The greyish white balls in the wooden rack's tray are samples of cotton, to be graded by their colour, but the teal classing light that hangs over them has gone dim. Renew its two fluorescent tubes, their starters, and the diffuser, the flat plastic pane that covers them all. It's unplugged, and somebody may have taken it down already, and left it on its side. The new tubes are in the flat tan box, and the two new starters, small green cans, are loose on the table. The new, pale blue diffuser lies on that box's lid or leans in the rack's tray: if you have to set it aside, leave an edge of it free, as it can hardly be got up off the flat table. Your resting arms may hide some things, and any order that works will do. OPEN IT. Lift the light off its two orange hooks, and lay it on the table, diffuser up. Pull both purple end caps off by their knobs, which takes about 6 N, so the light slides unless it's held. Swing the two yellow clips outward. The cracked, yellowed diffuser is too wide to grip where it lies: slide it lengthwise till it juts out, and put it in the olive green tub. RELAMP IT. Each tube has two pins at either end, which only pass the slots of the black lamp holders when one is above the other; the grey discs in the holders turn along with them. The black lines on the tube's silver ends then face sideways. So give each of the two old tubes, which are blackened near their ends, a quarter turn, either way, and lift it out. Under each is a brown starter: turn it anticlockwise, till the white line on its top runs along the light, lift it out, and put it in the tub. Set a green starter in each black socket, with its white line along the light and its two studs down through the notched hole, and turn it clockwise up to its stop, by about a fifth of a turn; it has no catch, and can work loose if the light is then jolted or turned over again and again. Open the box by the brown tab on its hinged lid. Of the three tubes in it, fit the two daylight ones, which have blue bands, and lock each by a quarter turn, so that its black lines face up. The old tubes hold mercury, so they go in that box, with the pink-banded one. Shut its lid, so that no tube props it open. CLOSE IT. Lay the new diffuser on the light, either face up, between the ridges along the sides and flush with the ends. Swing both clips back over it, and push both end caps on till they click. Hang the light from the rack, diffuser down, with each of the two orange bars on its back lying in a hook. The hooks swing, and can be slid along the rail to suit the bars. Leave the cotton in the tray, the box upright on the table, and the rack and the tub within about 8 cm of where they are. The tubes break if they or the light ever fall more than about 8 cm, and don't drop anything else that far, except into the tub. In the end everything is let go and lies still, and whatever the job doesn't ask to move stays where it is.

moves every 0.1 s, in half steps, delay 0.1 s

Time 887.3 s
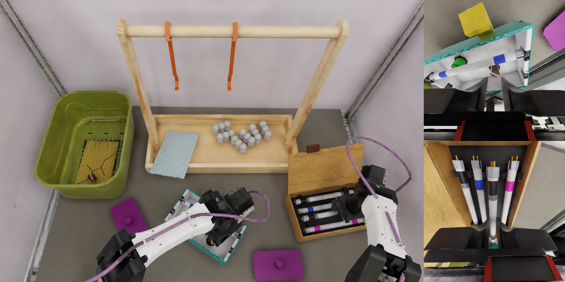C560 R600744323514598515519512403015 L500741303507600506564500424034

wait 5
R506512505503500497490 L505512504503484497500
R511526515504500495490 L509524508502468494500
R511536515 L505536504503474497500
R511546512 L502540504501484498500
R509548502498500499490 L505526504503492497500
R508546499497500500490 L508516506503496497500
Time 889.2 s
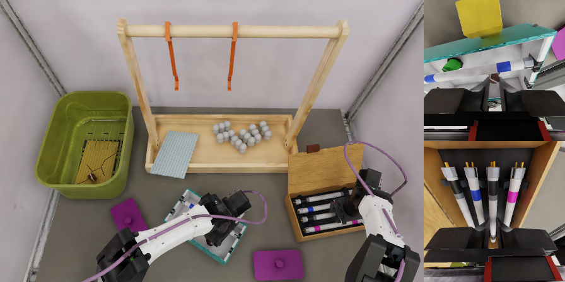C560 R601752324514598515518512402015 L500747303507600506572499431023

L502502504502500501478
R500504500500500497514 L502502504500484500490
R500504500500500497510 L502502504500466500490
R500502500500500497509 L500502503500452500490
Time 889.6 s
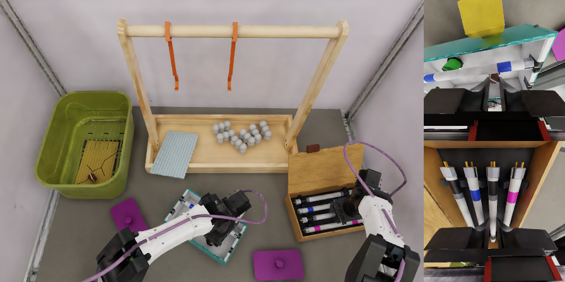C560 R601753324514598515518512402021 L500747303507600506574499433023

L500502503501442498490
R504496501 L500502503500438497490
R503496500 L502502504500436497490
R502496501 L502502504500434497490
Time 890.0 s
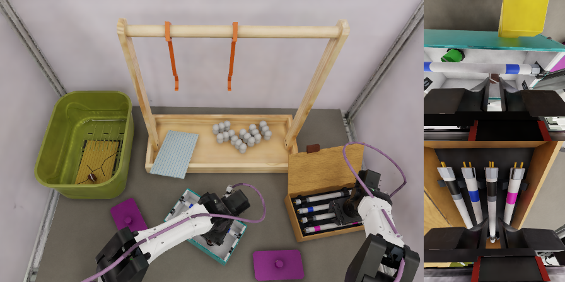C560 R601753324515598514518512402025 L499747303503600508588501453023

R502496501 L501502506501434496490
R494484495497500503500 L501502506501436496490
R487472487 L502502507502442494490
R483464483493500505500 L502502507504450495490
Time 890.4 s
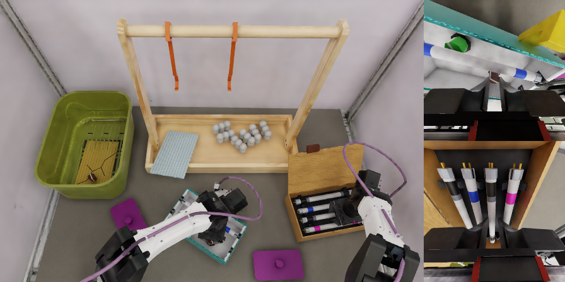C560 R601753323515598513518511402025 L498747303500600507598501480023

R486464488 L503502505504464495490
R491458498502500501500 L502502507504470495490
R493460502 L502502507504474495490
R493458505 L502502507504474495490
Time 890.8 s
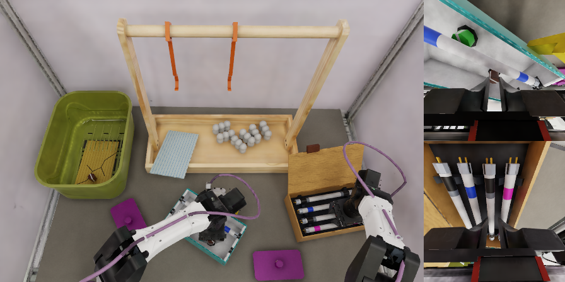C560 R601751322514598511518509402025 L498747303499600508600501496023

R495456506506500499500 L502502507503474497490
R496456507507500498500 L502502507504474498490
R497456510510500498500 L502502507504476498490
R497462510507500498500 L499502507504474498490
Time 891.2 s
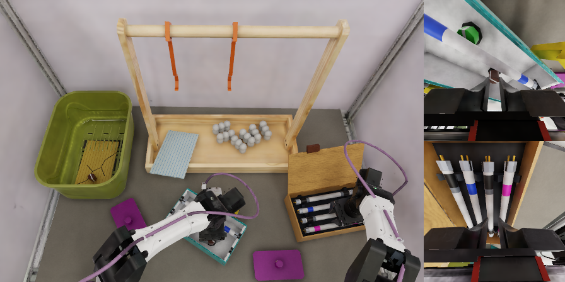C560 R600748321514598512519509402025 L498747303498600508600501508023

R498468512507500498500 L496502507503470497490
R498474509 L496502507503474497490
R498476509 L496502507504482498490
R498476509 L496502507504488498490
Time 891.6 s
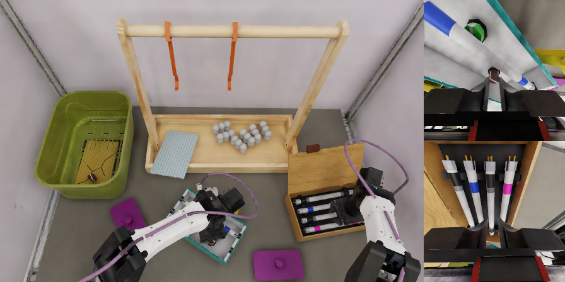C560 R600747322514598512519510402025 L498747303498600508599501517023

R498476509 L496502507504492498490
R499476507 L496502507504494498490
R501482506 L496502507504496498490
R500492503 L496502507504496498514
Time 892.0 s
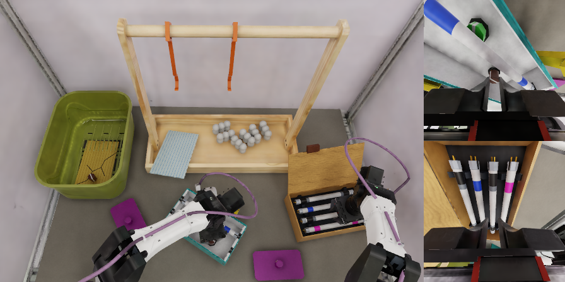C560 R600745323515598514519511403025 L498747303498600507598501520023

L496502507
R498504499 L496502507
R500504500 L493496502503498500492
R500504500 L493490499502500501491
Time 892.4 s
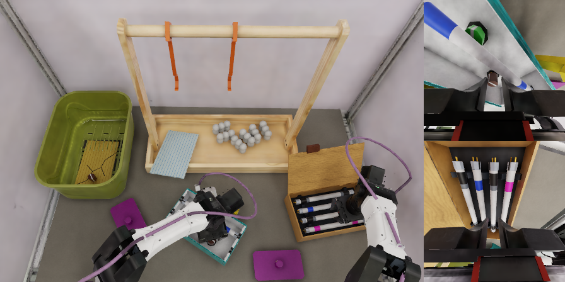C560 R600744323515598515519512403025 L499748304499600509598499521035

R500504500 L493490496499500502493
R500504500 L494488495
R500504500 L494488495
R500504500 L498488496
R500504500 L498488496
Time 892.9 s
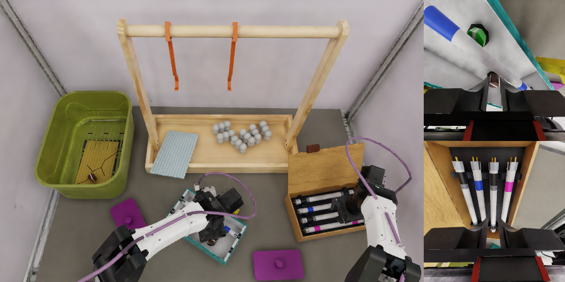C560 R600744323515598515519512402025 L498749304498600510598500522027

R500504500 L500490497
L501492498
R500504500 L503494500
L504496501
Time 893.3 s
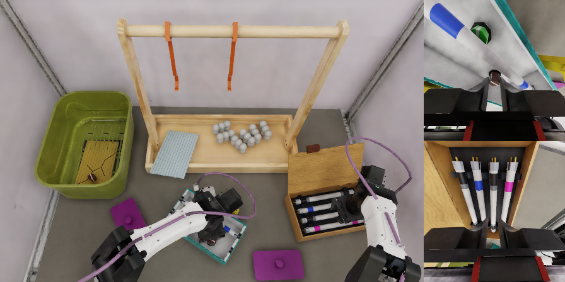C560 R600744323515598515519512402025 L498748304498600509598500522027

L504498501
L504498501
L504498501
L504500501
hold
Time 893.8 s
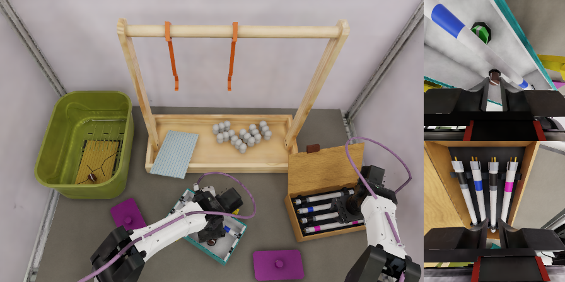C560 R600744323515598514519512402025 L498747304498600510598500522027

hold
hold
hold
L501502498500500500473
L501502498500500500473
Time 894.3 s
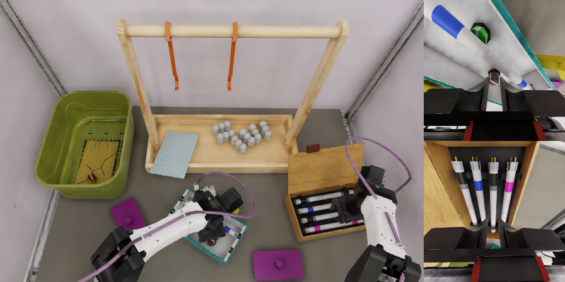C560 R600744323515598515519512402025 L498747304498600510598500522023

L501502498500500500478
L501502498500500500478
L501502498500500500478
L500502500
L500502503
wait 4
L500500503
L499498502
hold
L499498502501500498490
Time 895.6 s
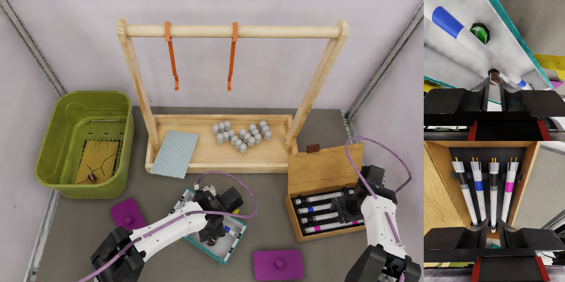C560 R600744323515598515519512402025 L498747304499600510598499522023

L497492500
L498486499503500497490
L496486499
L497486500
L497486500
L498488499
L498488499
L497488500
L498488499
L497490497
L497498497
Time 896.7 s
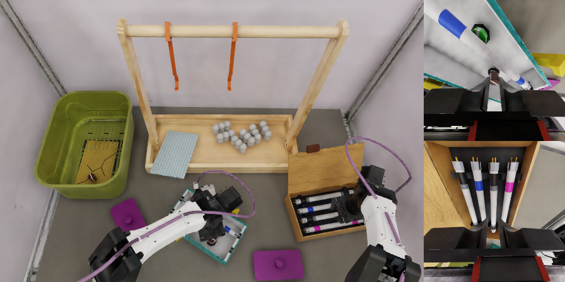C560 R600744323515598515519512402025 L498744305500599511597497522023

L495510496
L494514495
L495514496
L495514496
L480480483492500509490
L463446472486500517490
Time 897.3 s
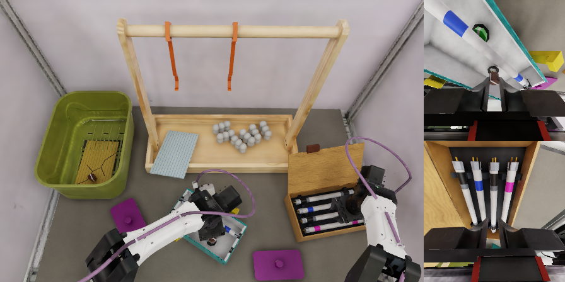C560 R600744323515598515519512402025 L498743305501599512597496522023

L469400477490502512490
L485360490496504505490
L480354512509510495490
L462362523519518490490
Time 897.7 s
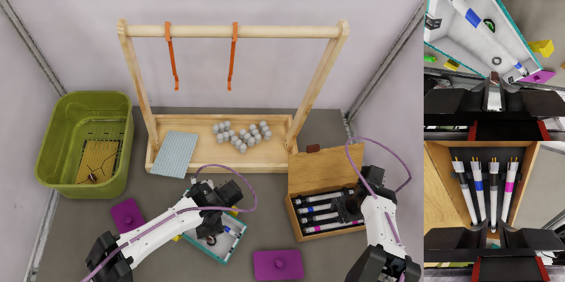C560 R600744323515598515519512402025 L497730304499600510598499522023

L433400530522522495490
L417420540525522498490
L414432548528522497490
L434460536523518501490
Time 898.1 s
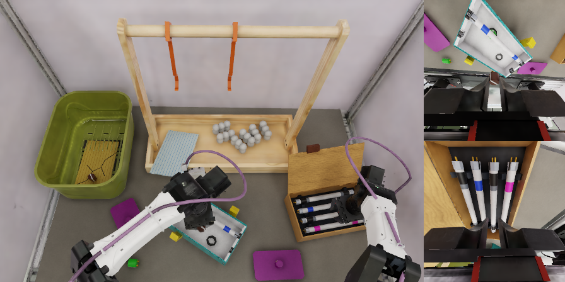C560 R600744323515598515519512402025 L487714308505598518599493513023

L438472537522518502490
L440476541524520502490
L426474548526520500490
L442472545524516499490
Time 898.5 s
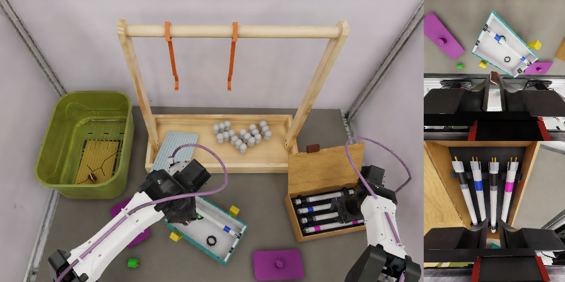C560 R600744323515598515519512402025 L478712311505597522600493507023

L440470547527516499490
L440474547528518497490
L427480551528518500490
L443478544524514499490
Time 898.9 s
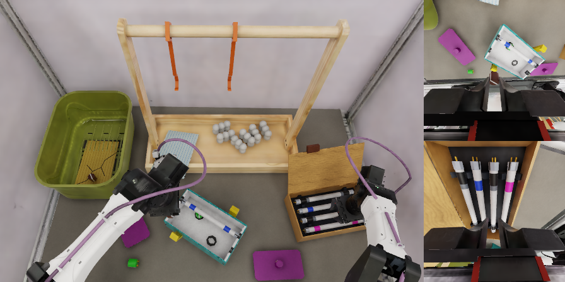C560 R600744323515598515519512402025 L467709315507596529600493501023

L449474546527518496490
L449478546527520496490
L432482550527520496490
L449480546524516496490
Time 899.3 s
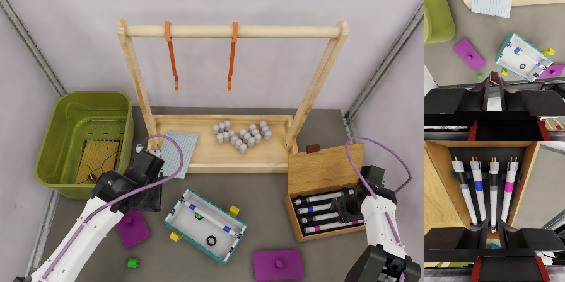C560 R600744323515598515519512402025 L453708320508593536600493496023

L453476547527520496490
L453478547527524496490
L438482553528524495490
L448480547527520496490
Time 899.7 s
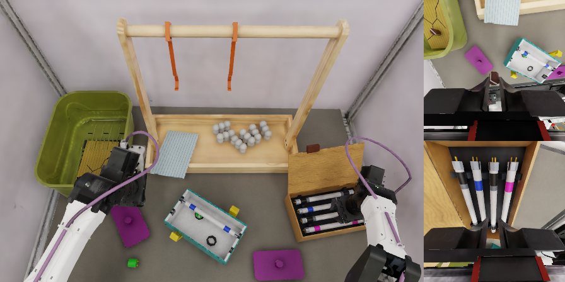C560 R600744323515598515519512402025 L444707323510591541599493491023

L452480548528522497490
L453480550530526499490
L438482555531526497490
L447482552528520497490
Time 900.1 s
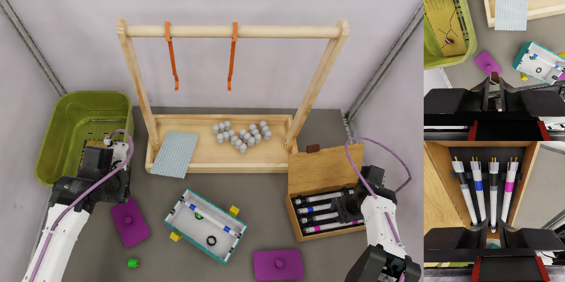C560 R600744323515598515519512402025 L432707328513587547599494485023

L449480552530522499490
L451480553531526500490
L437482557534526500490
L445482551533520501490
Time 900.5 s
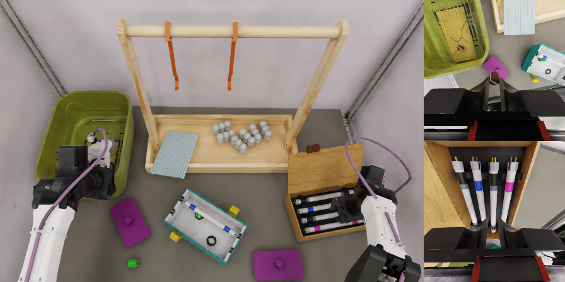C560 R600744323515598515519512402025 L421707332516584553598495479023

L448484553533522501490
L448488556532524503490
L432488560534522503490
L441492558529520503490
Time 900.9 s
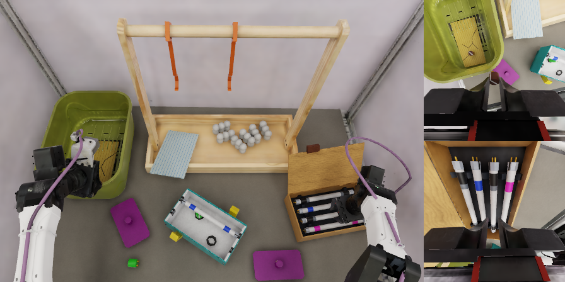C560 R600744323515598515519512402025 L410706336518578560597498475023

L443504559526518503490
L443510562526516503490
L432512566529512503490
L440510559526510503490
